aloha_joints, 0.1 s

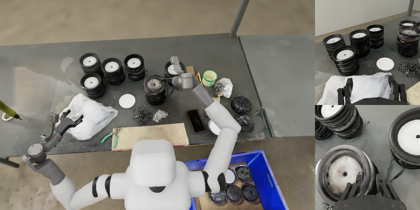R joints 79 30 -63 -75 121 54 -43, 637 -75 194, 57 40 -72, 30 -92 -27, 30. L joints 11 42 -66 -120 -24 60 -72, 368 420 293, 88 -39 -26, -42 -91 -4, 72. Camera -116 -9 1202, 49 -1 -87, -4 -100 -2
[0.200, 0.732, -1.147, -2.089, -0.415, 1.049, -1.253, 1.00, 1.380, 0.532, -1.098, -1.301, 2.118, 0.936, -0.753, 0.42]

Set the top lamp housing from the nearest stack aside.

[0.200, 0.732, -1.147, -2.089, -0.415, 1.049, -1.253, 1.00, 1.378, 0.496, -1.119, -1.248, 2.063, 0.925, -0.702, 0.41]
